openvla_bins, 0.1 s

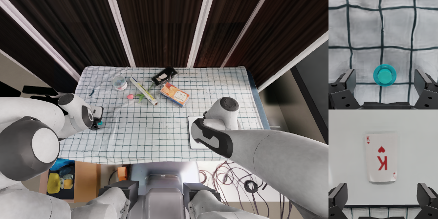R 242 110 783, 0 40 92, 0 92 -40, 80. L -439 86 879, 0 41 91, 0 91 -41, 68. Camera 865, 0 -40 -92

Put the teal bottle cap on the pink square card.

128 128 128 128 128 128 240 128 128 128 128 128 128 192
